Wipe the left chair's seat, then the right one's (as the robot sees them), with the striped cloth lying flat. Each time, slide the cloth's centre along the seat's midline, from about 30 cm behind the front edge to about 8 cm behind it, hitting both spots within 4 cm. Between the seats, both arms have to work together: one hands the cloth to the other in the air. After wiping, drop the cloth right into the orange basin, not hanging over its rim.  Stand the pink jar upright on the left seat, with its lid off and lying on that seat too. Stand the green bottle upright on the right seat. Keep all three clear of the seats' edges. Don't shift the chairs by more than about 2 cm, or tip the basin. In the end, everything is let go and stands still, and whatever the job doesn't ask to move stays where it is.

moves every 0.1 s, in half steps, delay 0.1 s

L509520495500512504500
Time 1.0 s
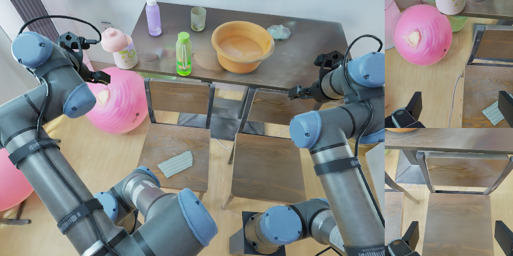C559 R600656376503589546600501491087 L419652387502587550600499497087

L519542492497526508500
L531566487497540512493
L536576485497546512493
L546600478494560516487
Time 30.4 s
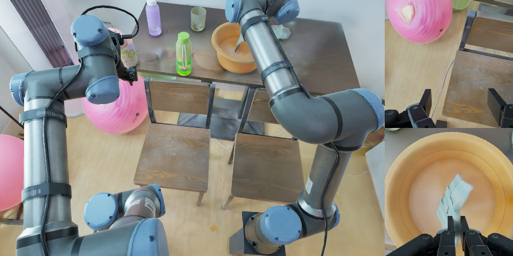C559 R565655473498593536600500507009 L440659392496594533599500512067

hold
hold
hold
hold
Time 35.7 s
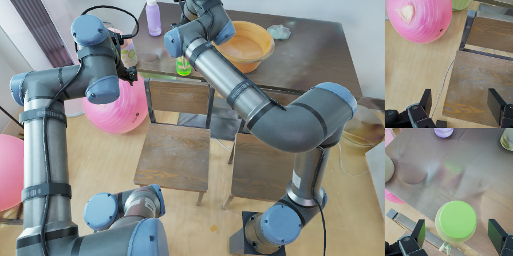C559 R494660460479587545590500543075 L440659392496594533599500512067

R499520512500500500460
R501508506500500500460
R502500502500500500460
R502500502500502500460
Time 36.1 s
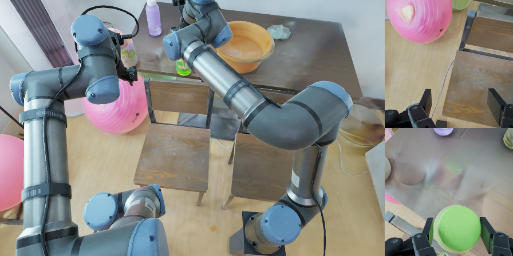C559 R493662462479587545590500543048 L440659392496594533599500512067

R502500502500502500460
R502500500500500500460
R500500500500500500460
hold
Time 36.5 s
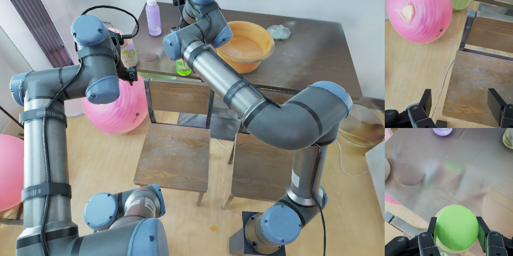C559 R493662462479587545590500543048 L440659392496594533599500512067

hold
hold
hold
R500484500
R500470500
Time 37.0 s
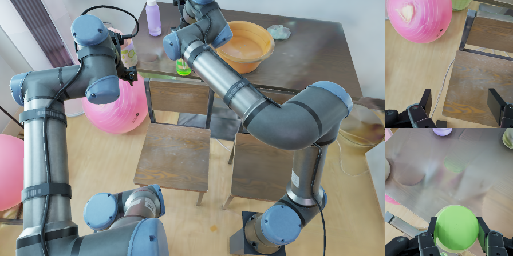C559 R494662462479587545591500542048 L440659392496594533599500512067

R502436498
R504414498
R524420480
R543442466
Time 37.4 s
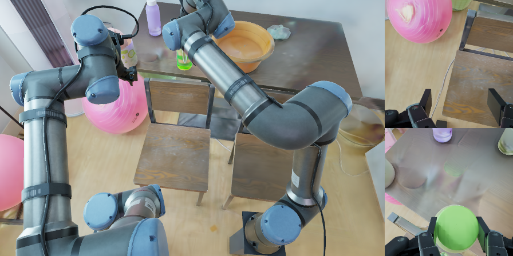C559 R494649461479587545591499542048 L440659392496594533599500512067

R577474435
R594484423
R609496406
R611494406
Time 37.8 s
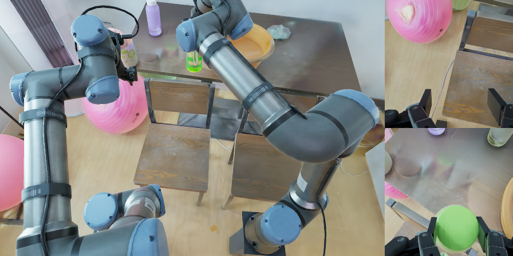C559 R510646448480587545591499542048 L440659392496594533599500512067

R616496405
R616494405
R614496404
R614494404
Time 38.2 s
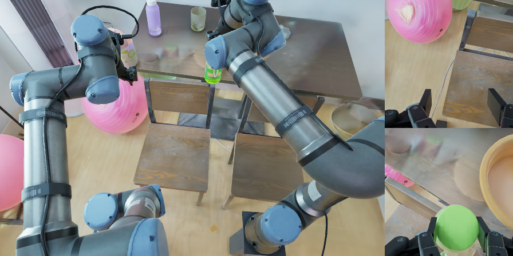C559 R531646431480587545591499542048 L440659392496594533599500512067

R613496406
R616496405
R614498402
R614498402
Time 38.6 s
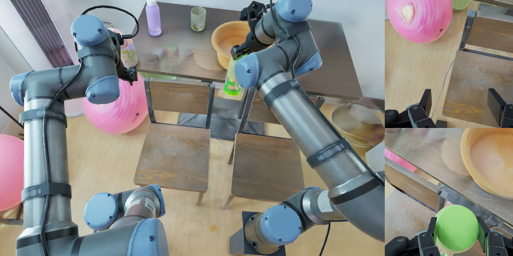C559 R552646413479587545591500542048 L440659392496594533599500512067

R614500404
R614500404
R613512406
R613522406
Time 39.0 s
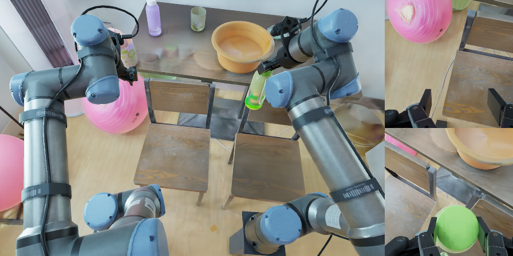C559 R573646396479587545591500542048 L440659392496594533599500512067

R607550416
R600568423
R584598442
R573612453
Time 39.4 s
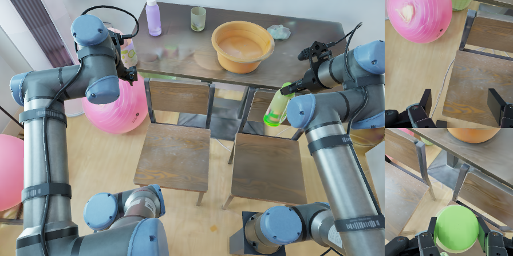C559 R591658382479587545591500542048 L440659392496594533599500512067

R553632469
R542636478
R533642487
R531642491
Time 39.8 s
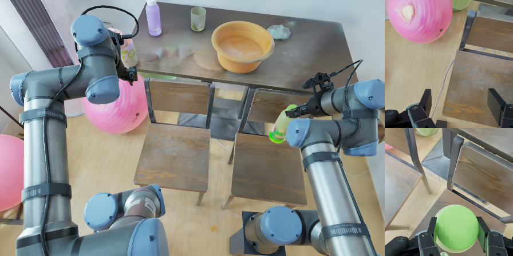C559 R600683378479587545591500542048 L440659392496594533599500512067

R531644491
R531644491
R531644491
R529644491
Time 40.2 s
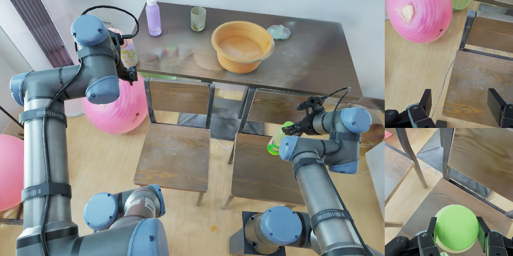C559 R606710376479587545591500542048 L440659392496594533599500512067

R527642491
R523642492
R513620495
R506602497
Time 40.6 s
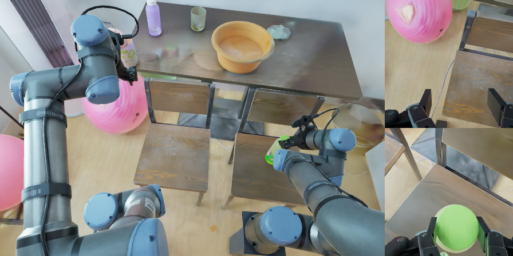C559 R610735375479587545591500542048 L440659392496594533599500512067

R500562498
R500542498
R500522500
R500520500
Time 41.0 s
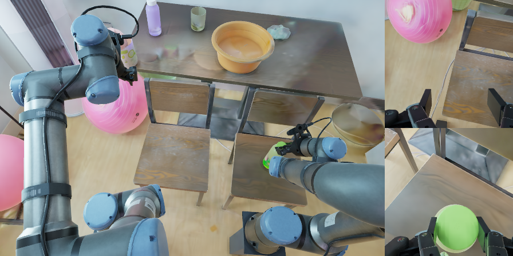C559 R610744375479587545591500542048 L440659392496594533599500512067

R500510500
hold
hold
hold
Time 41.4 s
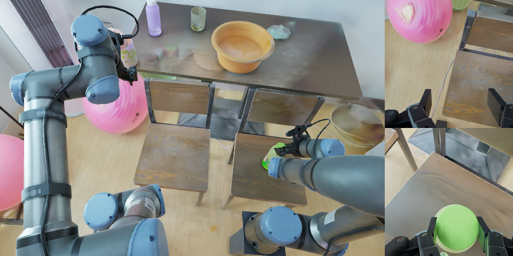C559 R610746375479587545591500542048 L440659392496594533599500512067

R498498500500500500527
R498498500500500500527
R500486500500500500527
R500476500500500500520
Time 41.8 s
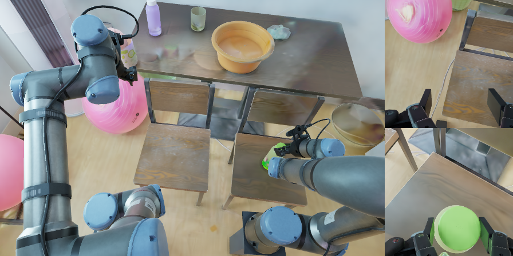C559 R610746374479587545591500542068 L440659392496594533599500512067

R500454502500500500507
R500444502
R500418504
R500404502
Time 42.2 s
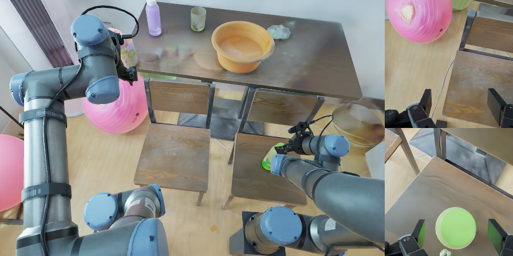C559 R610736374479587545591500542074 L440659392496594533599500512067

R500396504
R500402502
R500426502
R500448502
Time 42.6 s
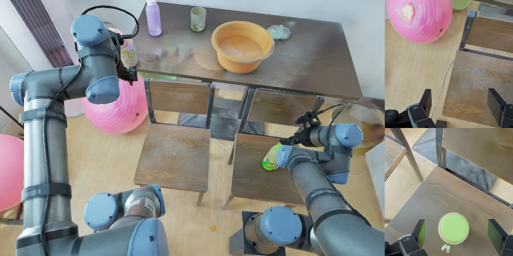C559 R610719374479587545591500542074 L440659392496594533599500512067

R500478502
R500488502
hold
hold
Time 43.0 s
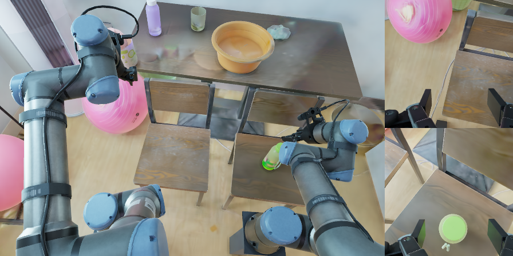C559 R610716375479587545591500542074 L440659392496594533599500512067

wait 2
L497496514
L492492525
L480484560498502500500
L472480582
L461476613496502500500
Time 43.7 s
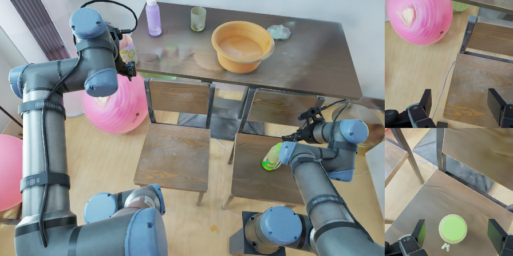C559 R610716375479587545591500542074 L437656401496595532599500511067

L458474623
L453476634494502499500
L455480634
L453484636494502499500
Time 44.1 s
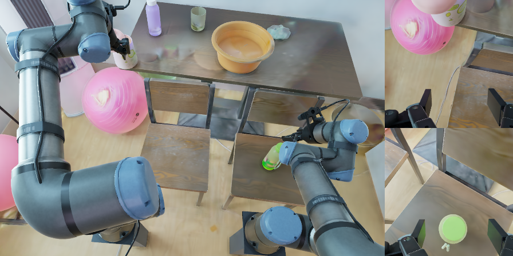C559 R610716375479587545591500542074 L429652424497596529599500510067

L453486634
L453490634494502499500
L453494632
L458498623494502499500
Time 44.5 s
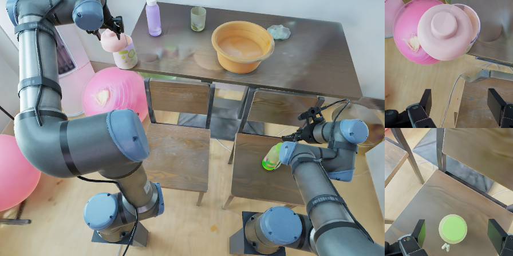C559 R610716375479587545591500542074 L420650448497596527600500509067

L461500611
L472500580
L481502554
L492502521
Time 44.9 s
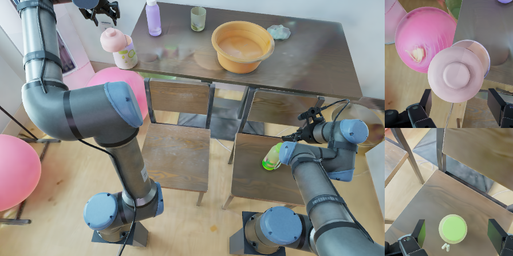C559 R610716375479587545591500542074 L415649464498597525600500509067

L497502510
hold
hold
L502514502
L502528504
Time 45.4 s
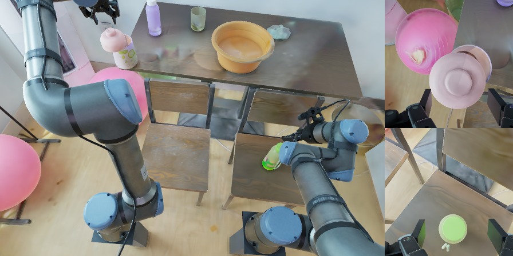C559 R610716375479587545591500542074 L414650466498597525600500509067

L503548510
L505556513
L505552515
L501544512
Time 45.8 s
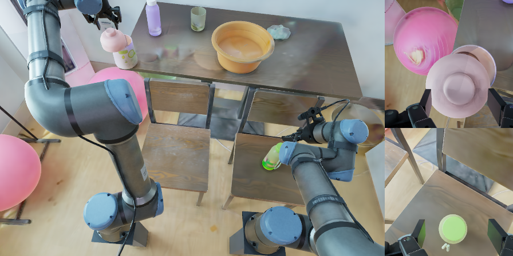C559 R610716375479587545591500542074 L415659467498597525600500509067

L501524508498500500460
L502512502498500500460
L502502500498500500460
L502500500500500500460
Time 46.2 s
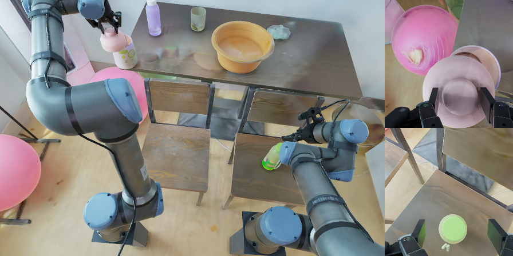C559 R610716375479587545591500542074 L415662468498597525600500509045

L502500500500500500460
L502500500500500500460
L502502500500500500460
L500502500
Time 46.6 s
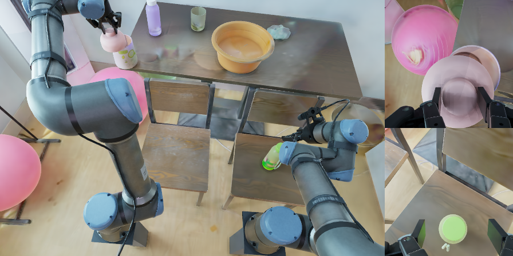C559 R610716375479587545591500542074 L415662468498597525600500509045

hold
hold
hold
L500486500
L500470500
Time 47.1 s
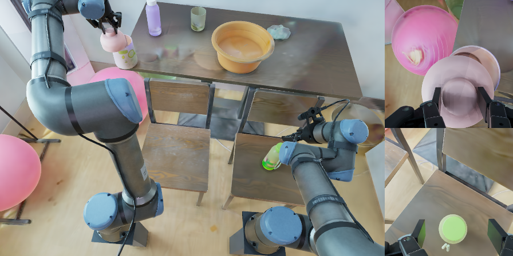C559 R610716375479587545591500542074 L415662468498597524600500509045

L509448493
L518440484
L542462456
L563488434
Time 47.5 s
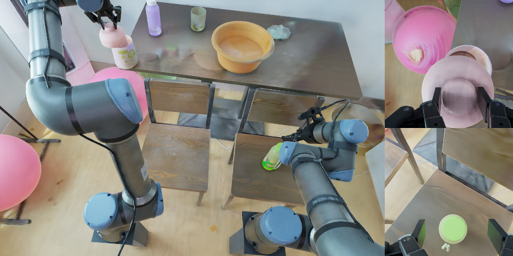C559 R610716375479587545591500542074 L418653466498597524600500509045

L585516410
L594522401
L601528393
L603528393
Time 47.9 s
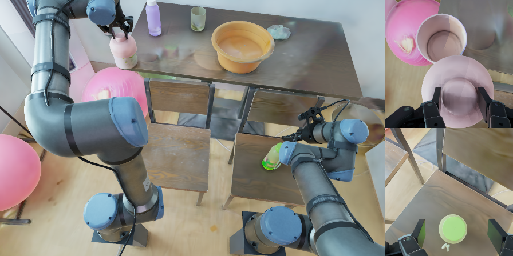C559 R610716375479587545591500542074 L434658448498597524600500509045

L602528395
L602526395
L603528393
L603528393
